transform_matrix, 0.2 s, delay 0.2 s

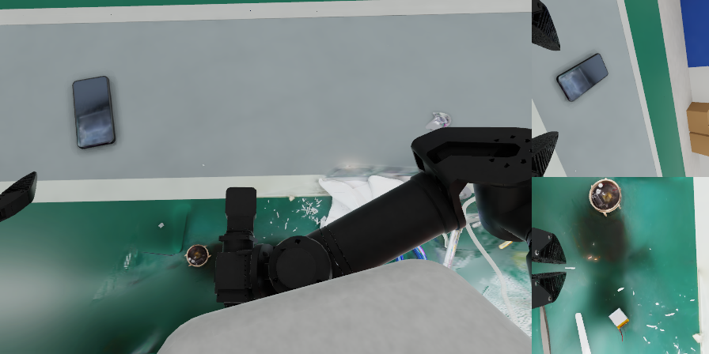R 199 67 36, 0 0 -100, -1 -100 0, 8. L 383 438 207, 76 -31 -57, -38 -93 1, 92. Camera 153 28 851, 30 0 -95, 0 -100 0
right matrix: 1.000 -0.008 -0.001 0.199 -0.008 -1.000 0.003 0.067 -0.001 -0.003 -1.000 0.036; gripper: 0.008
left matrix: 0.530 -0.378 0.759 0.383 -0.211 -0.926 -0.314 0.438 0.821 0.007 -0.571 0.207; gripper: 0.092

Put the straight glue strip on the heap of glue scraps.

right matrix: 1.000 -0.004 -0.001 0.199 -0.004 -1.000 0.000 0.067 -0.001 0.000 -1.000 0.028; gripper: 0.009
